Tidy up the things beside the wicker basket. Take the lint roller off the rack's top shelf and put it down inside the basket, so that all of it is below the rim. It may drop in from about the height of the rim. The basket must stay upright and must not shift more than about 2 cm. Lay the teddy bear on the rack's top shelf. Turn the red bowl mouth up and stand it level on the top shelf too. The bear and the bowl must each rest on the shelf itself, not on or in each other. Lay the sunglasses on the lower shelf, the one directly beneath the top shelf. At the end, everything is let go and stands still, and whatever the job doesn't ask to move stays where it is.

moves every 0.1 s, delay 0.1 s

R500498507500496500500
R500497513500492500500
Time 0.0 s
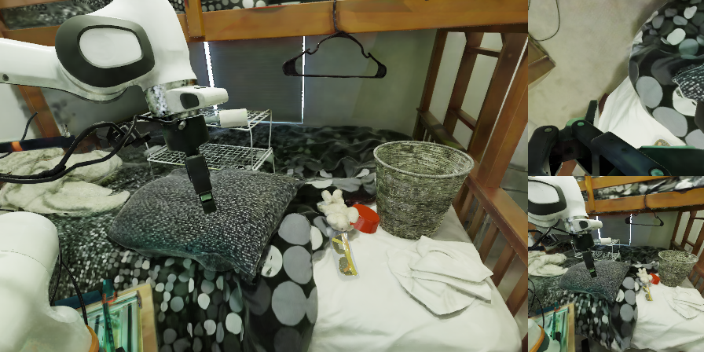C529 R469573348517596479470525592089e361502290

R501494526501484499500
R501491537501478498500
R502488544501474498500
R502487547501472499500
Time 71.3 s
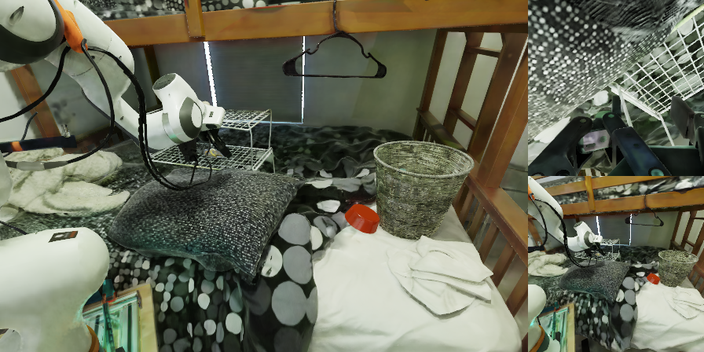C529 R461596468529581550452467581049e409494340

R530496488502514509500
R533497489502515510500
R530497492502513508500
R533497492503514509492
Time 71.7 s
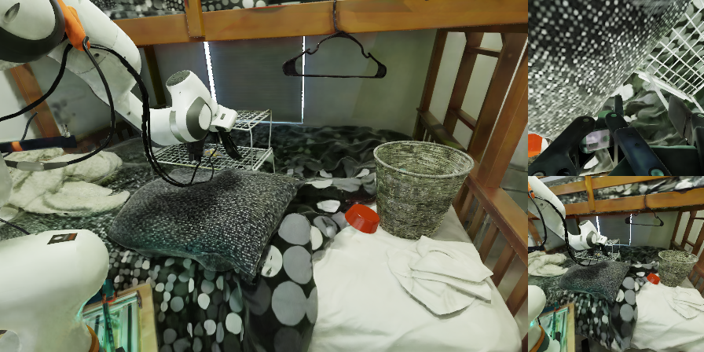C529 R471596462530583547470461587047e412493338

R536496493503515509492
R532496495503513509494
R536496496503513509496
R539495497504514509500
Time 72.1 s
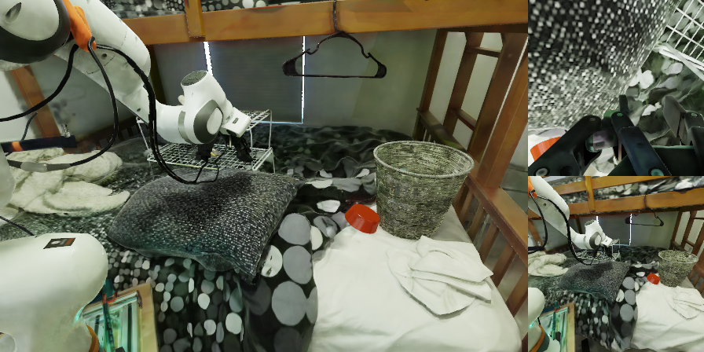C529 R482597457530584546489455589039e414494338

R536495499503511508500
R539496499503512507500
R541498499503512508500
R538499502502511507500
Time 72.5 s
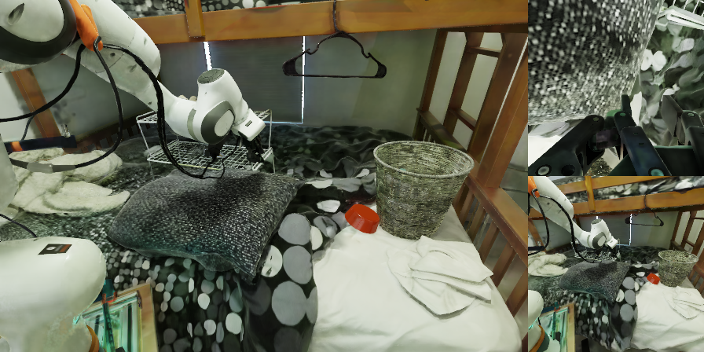C529 R493596452529584545509451586035e417494338

R541501502502512508492
R544502503503513508492
R539503505503511507494
R542505505503513507500
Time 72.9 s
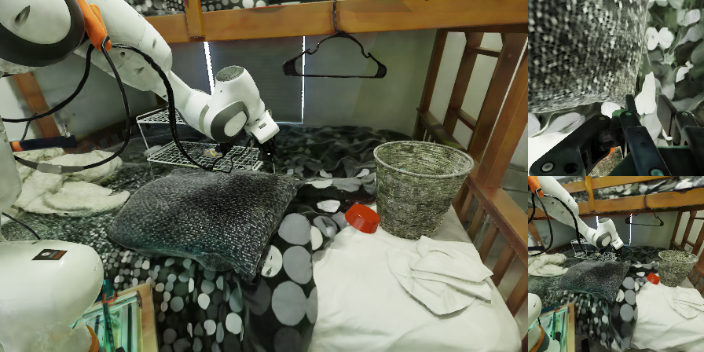C529 R504596448528585544527449581027e420495339

R544507505504514508500
R536507508503511507500
R539509509504514508493
R541512510505517510493
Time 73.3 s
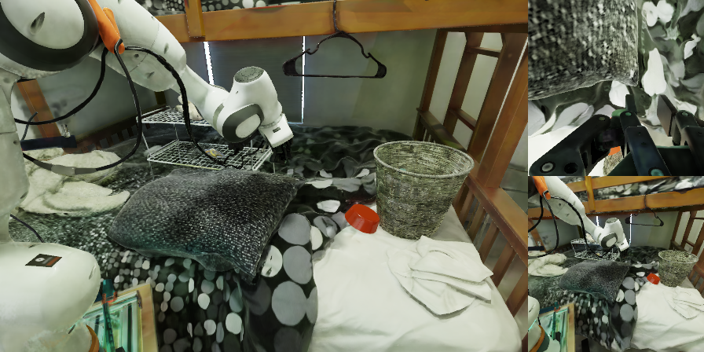C529 R515597445528585544542448574026e423497342

R545515510507520511491
R548518511508521511500
R547522513508522511495
R545524515509522511500
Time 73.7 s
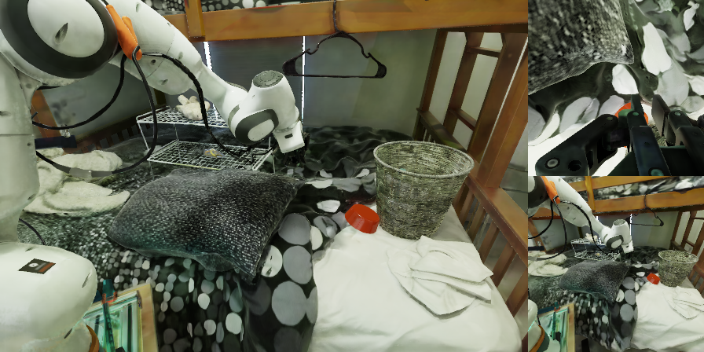C529 R527600442529585544562448559016e427501346

R542527518509522511500
R539530520510522510500
R537532522510522510496
R536533523510523509500
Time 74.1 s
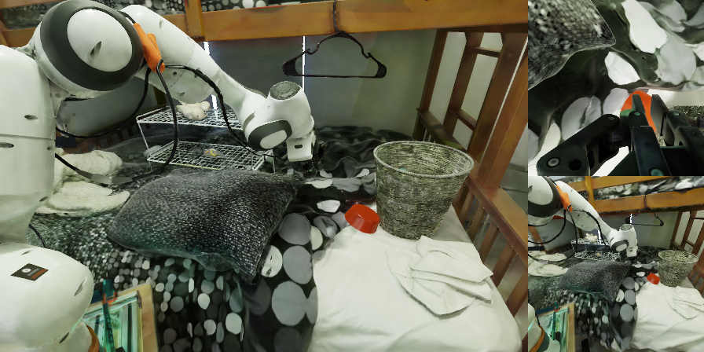C529 R537607442531584544579452537014e432507353

R537534524511523509494
R538535524511524508500
R538536523511524508500
R539536523511524508500
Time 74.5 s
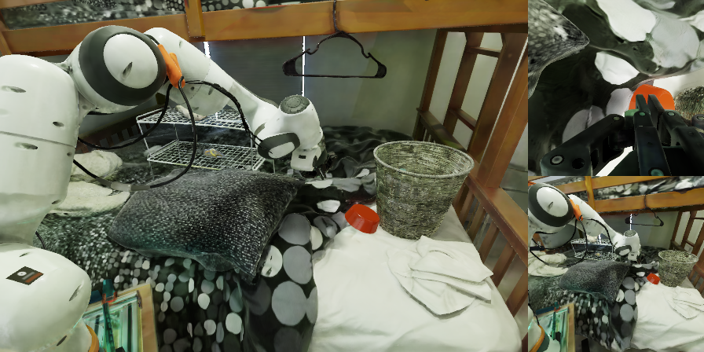C529 R545615444533584544590458512007e436514359

R539536523512524507500
R539536523512524507500
R530528521509516505500
R528527520509515505494
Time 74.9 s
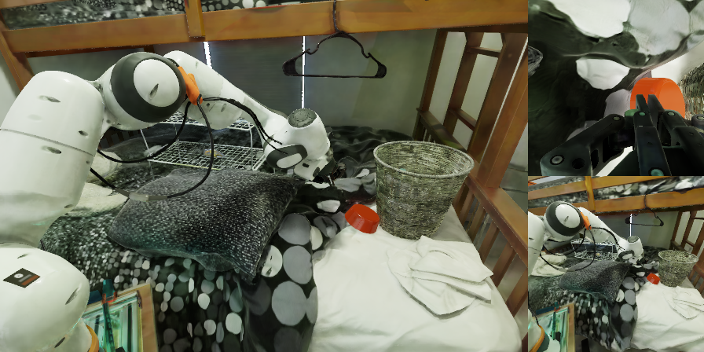C529 R553624446537582543593465486007e441524365

R526525519509514504494
R526524518509514504500
R521520516507510503500
R519519516506509503500
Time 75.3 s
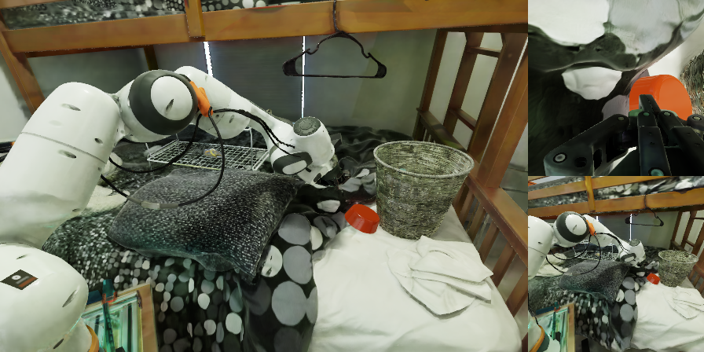C529 R558629448540582542591471470001e444531368

R518517515505508502500
R517516514505507502498
R516517513505507502498
R515517512505506502498
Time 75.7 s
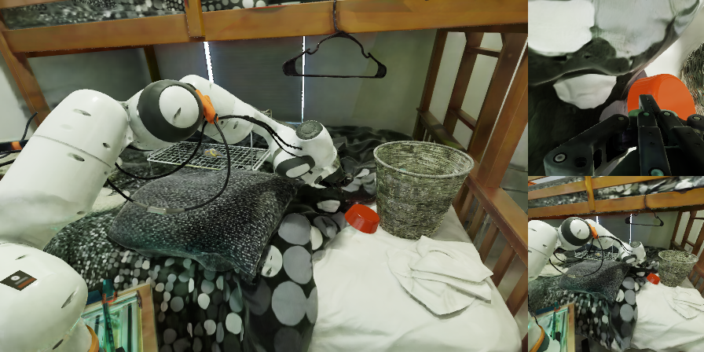C529 R561631449541581542589475462001e445535369

R515517512505506502498
R514517512504506502498
R513515511504505502498
R510513511503503501498
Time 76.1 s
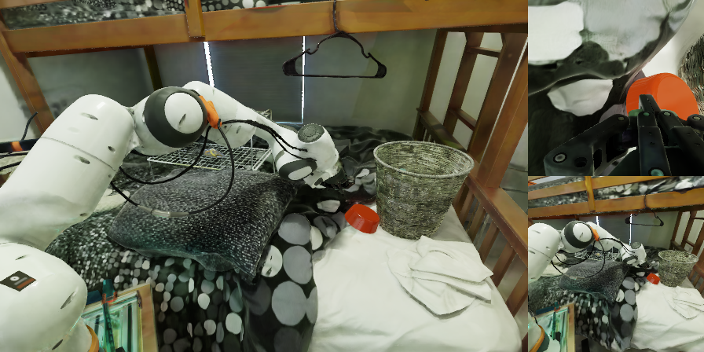C529 R564633449542581541587477455001e446538370

R508512511
R506510510
R506510509
R506510509
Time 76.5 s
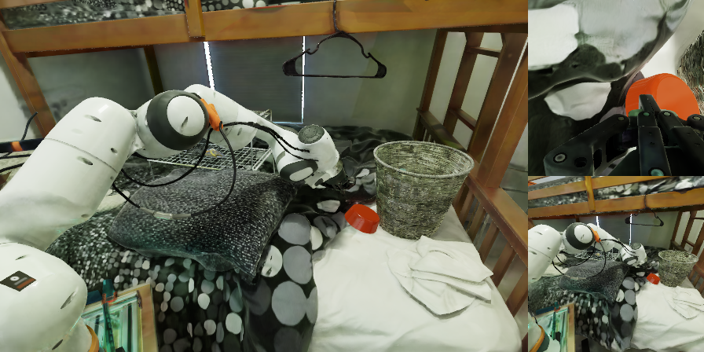C529 R565634450543581541586478453001e447540371

R505508508
R504505508
R502501508
R500498506
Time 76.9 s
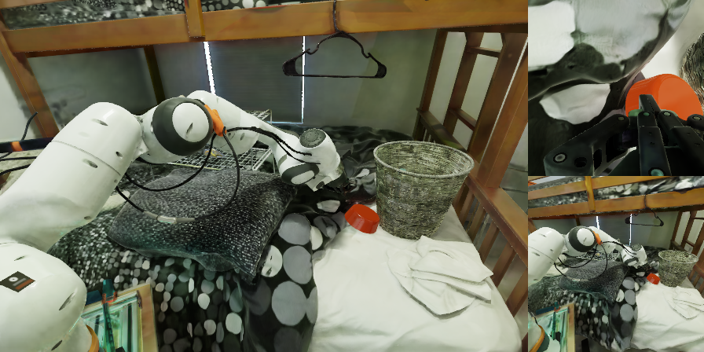C529 R566637451543580541585478453001e448543371

R499497503
R498497501
R497499499
R497500498
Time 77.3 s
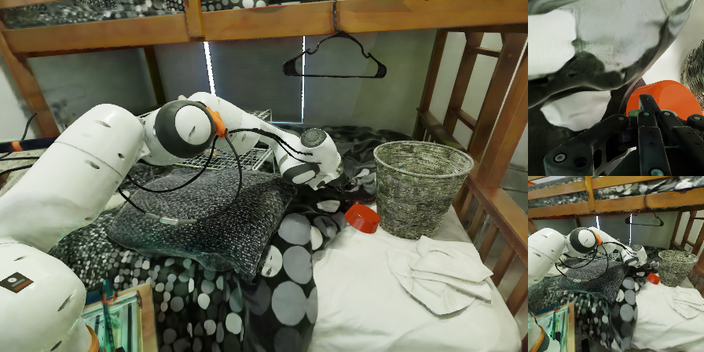C529 R567637453543580542586479453001e448544371

R497500498
R498499498
R498499498
R498499498
R498499498
R498499498
R498499498
R501506501
R504513504
R511525510
R518535516
R520534517
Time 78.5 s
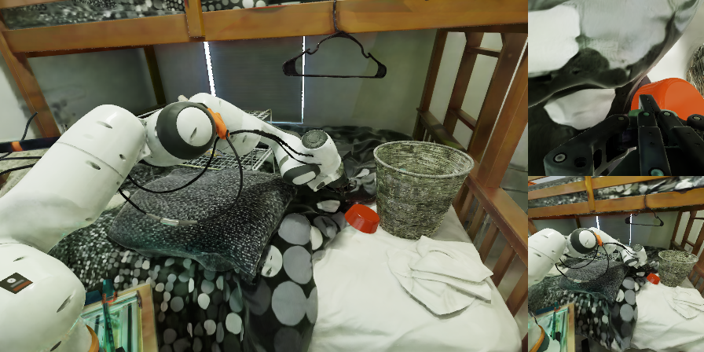C529 R566639453541581543586481453001e449546371

R524540521
R525543524
R522536523
R520530519500499497498
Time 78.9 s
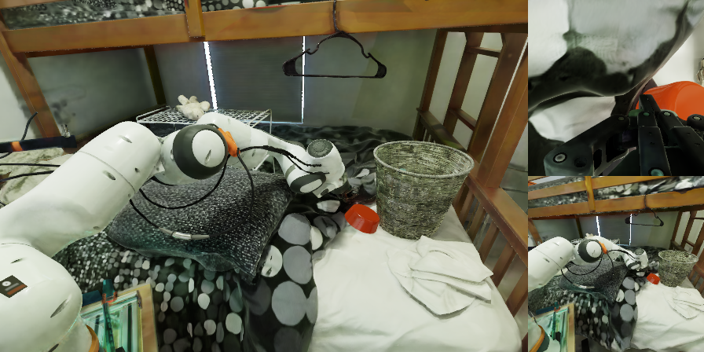C529 R570649456540581542586482453001e454558371

R517523517500499497498
R515515511499498497498
R513511506499498497498
R511508500499499497498
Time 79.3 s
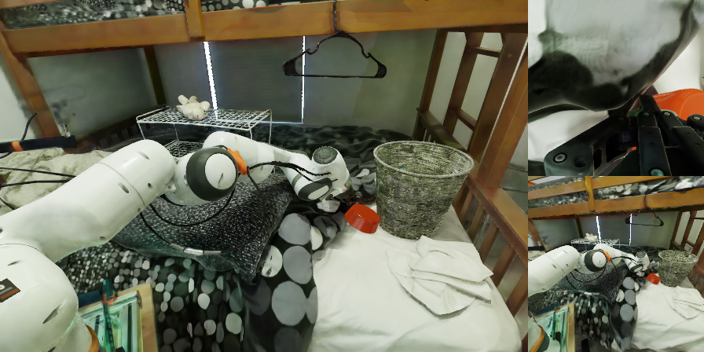C529 R575654458540581542586482453001e458568369

R509507496499499497498
R504507492499499497498
R500507488499498497498
R494506481499499497498
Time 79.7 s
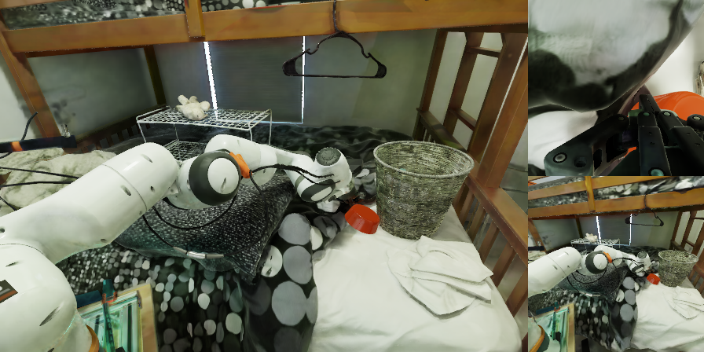C529 R577654457541581543586482452001e459569368

R489506474
R485505467497499499498
R482504463496499499498
R481502461497500499498
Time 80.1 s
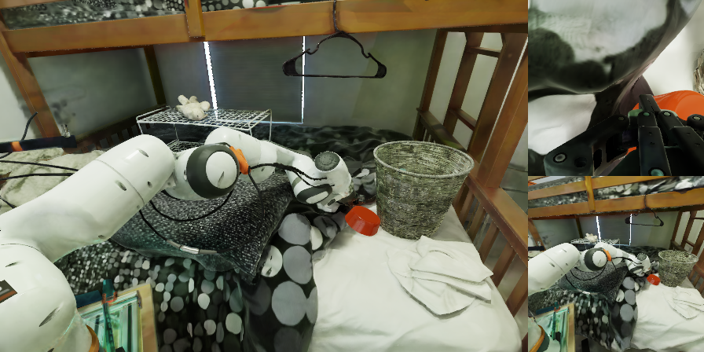C529 R575654453542579544586481453001e458563368

R482500458497500499498
R483501455497500499498
R485501453496500499498
R485498448496500499498
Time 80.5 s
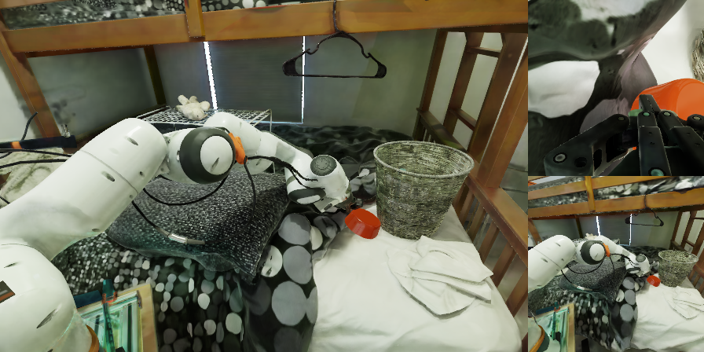C529 R571653446541579545586482453001e457552367

R486495444496500499498
R482486438498502501498
R479476434500504504498
R481478443504507509514
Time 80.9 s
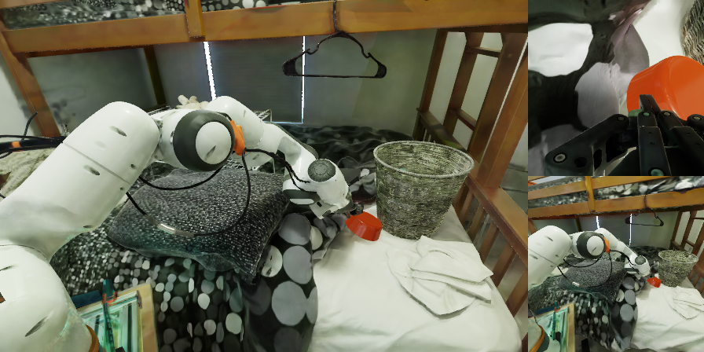C529 R567651434541579545586483452001e459541362

R484482454507510514507
R486491465510511517511
R488498470511513519500
R491502473512515520512
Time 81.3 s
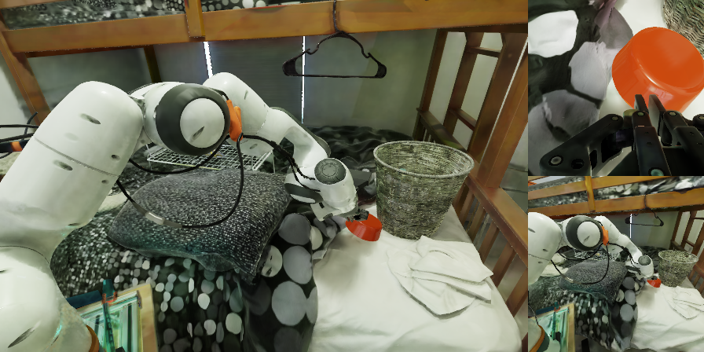C529 R564645423535580549583498444012e460529354

R493503474512516521506
R495502475513516521511
R497501476513516520506
R499502478513517520511
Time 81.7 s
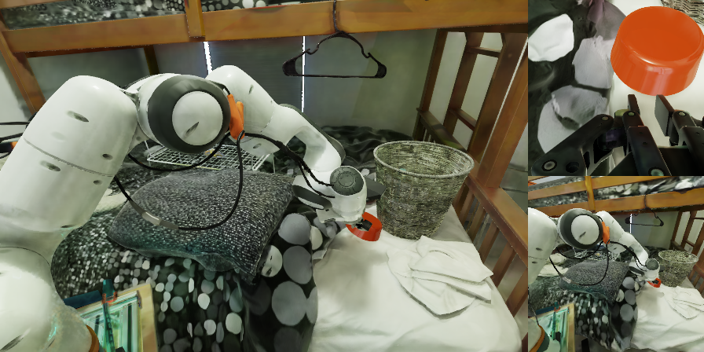C529 R562645417526579555572522435025e462526348

R500503480513517520505
R500505483514518519510
R501506485514518519505
R503508488514518518511
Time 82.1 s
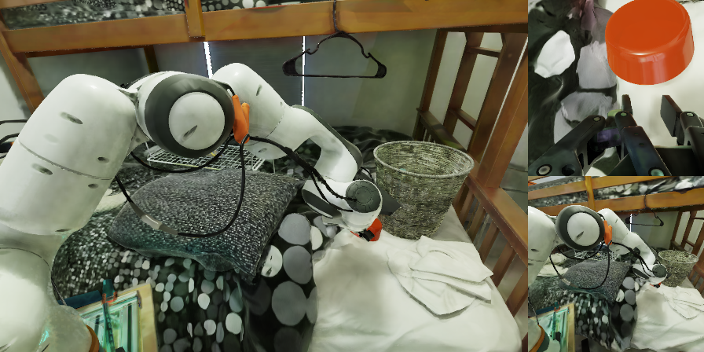C529 R562645413520575563555545430036e465525344

R505509490514518518506
R507512493514519518510
R509515494513519518500
R510519495513519518510
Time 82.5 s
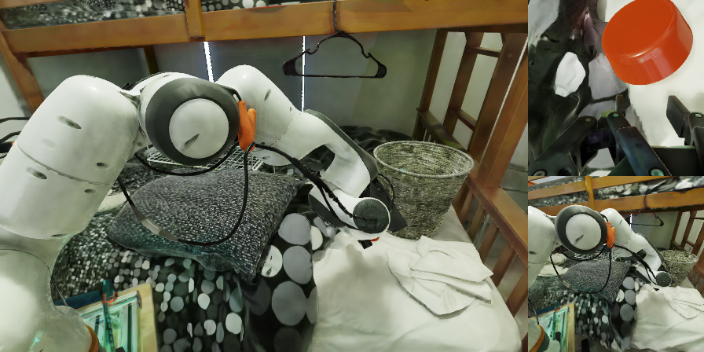C529 R563644412518567572534564431046e467525340

R512521496513519518505
R514522497513520517509
R516522498514520517500
R518522498514520517510
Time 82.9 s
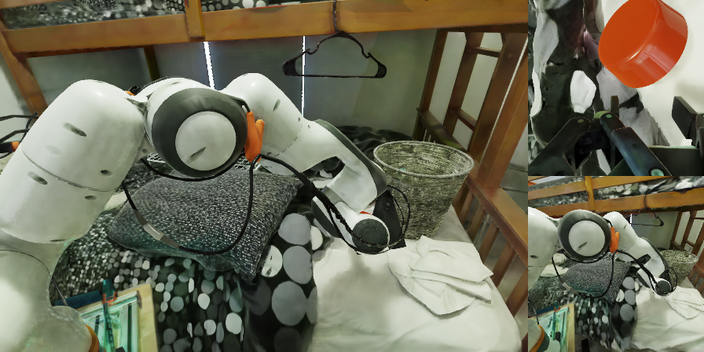C529 R563646413521559578510578438056e470527337

R518522498514519517505
R519523497514519517509
R519523497514519517500
R518524497513519517510
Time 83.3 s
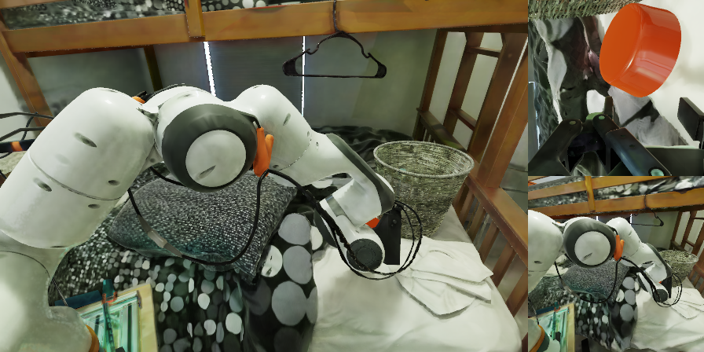C529 R565647414526551582487586451066e473531335

R517524497513518517505
R515523496509514513500
R515523496509514513504
R515523496510515514505
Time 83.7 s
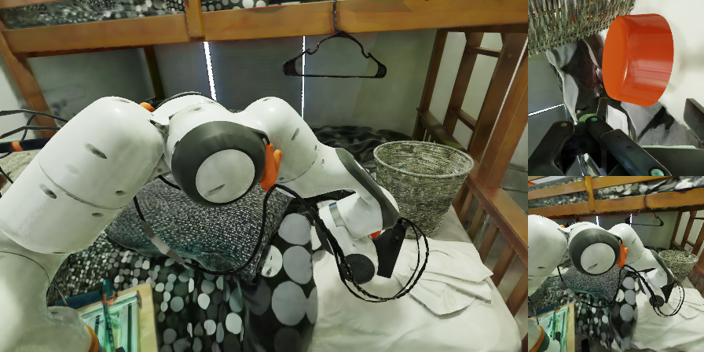C529 R568649415532544584468589466073e476534333

R513522496508513512500
R511521494505509508500
R510520493502506505500
R509518493500504504500
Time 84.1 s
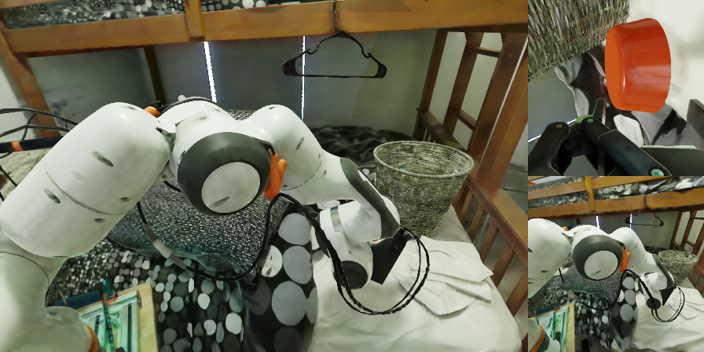C529 R569650416537540584458588477078e477536332

R508518493499503503500
R507518493499502503500
R506518493499502502500
R505514494
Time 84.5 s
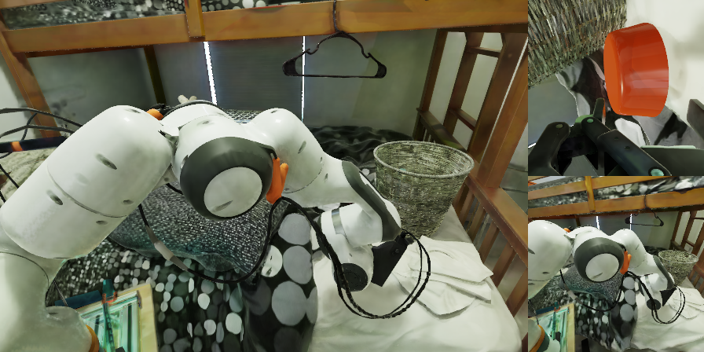C529 R570652415537539584455587479078e478538332

R503509496
R502503499
hold
R499497500
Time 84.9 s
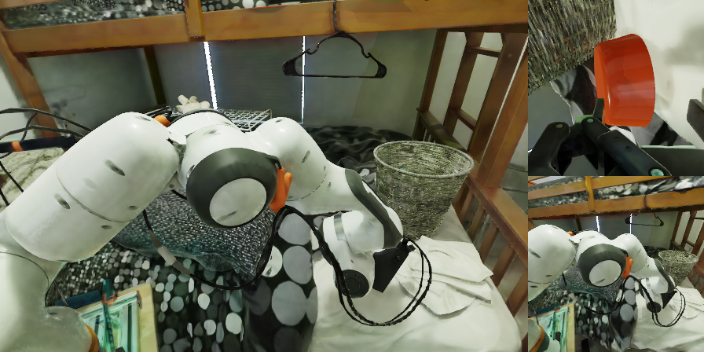C529 R572655414538540583454587480078e479540332

R498498501
R497499501
R496499501
R497498500
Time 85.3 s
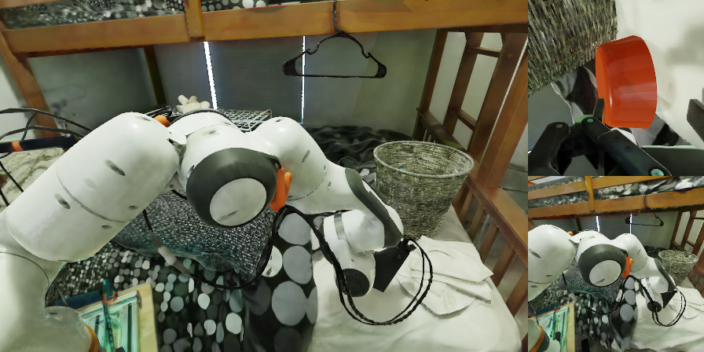C529 R572655414538540583454587479078e479540332

R498498500
R498498499
R499498498
R499498498
R498498499
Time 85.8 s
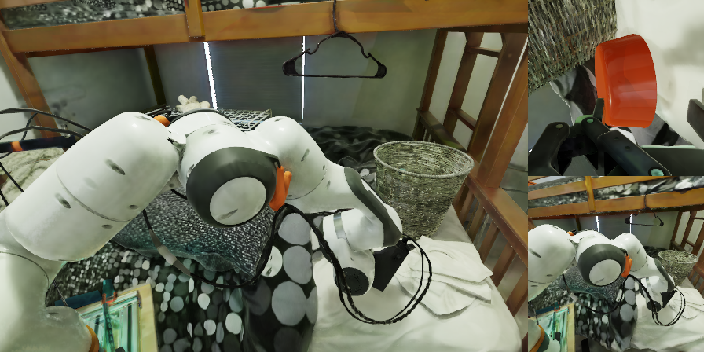C529 R572655414538540583454587479078e479540332

R497499499
R497500500
R497500499
R497500499
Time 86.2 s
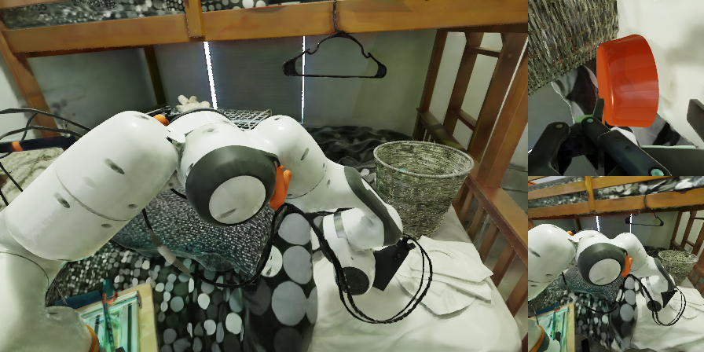C529 R572655414538540583454587479078e479540332

R498500499
hold
hold
hold
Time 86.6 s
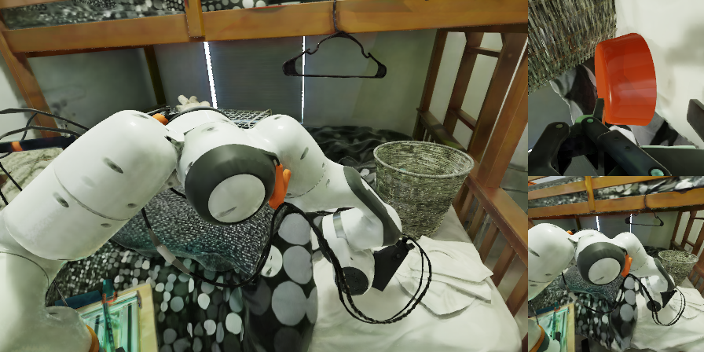C529 R571655414538541583454586479078e479540332

hold
R503501502500498500500
R505502504499496499500
R511504508499492498500
R517505513500489497500
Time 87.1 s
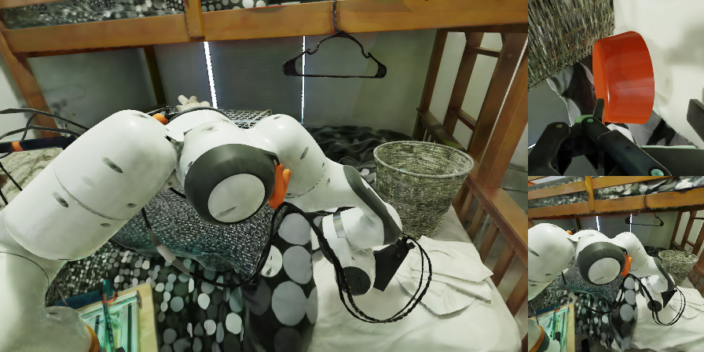C529 R571655414536542583455586476078e479540332

R520506518501491498500
R520509522502494498500
R515512519502497499500
R513512519502498499500
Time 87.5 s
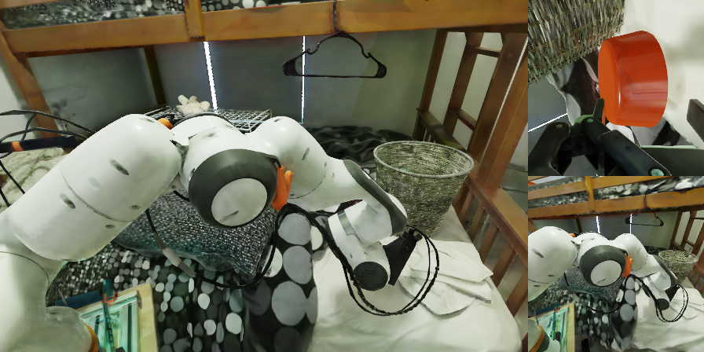C529 R574654417530543585458586471078e479542333

R513511517
R514509516
R513508512
R512509512
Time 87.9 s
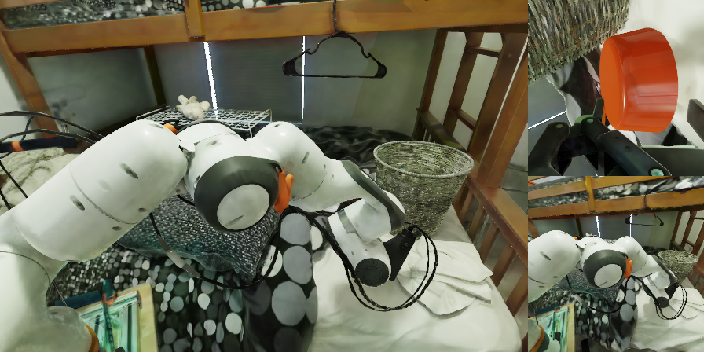C529 R575654421528542586459586471078e479545335

R512509511
R513510512
R513510512
R512510510
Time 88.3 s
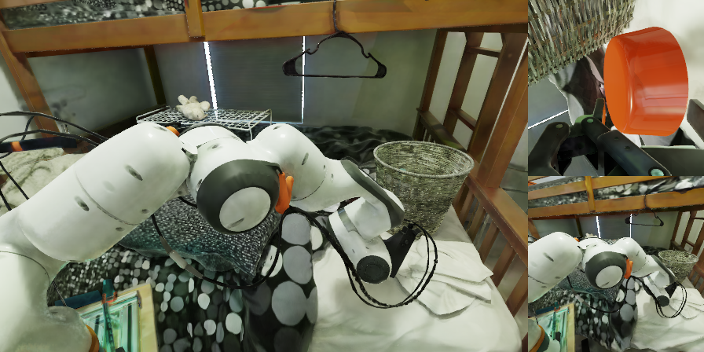C529 R576654423528542587459587472078e479547336

R511510507
R510510505
R509510503
R508508503
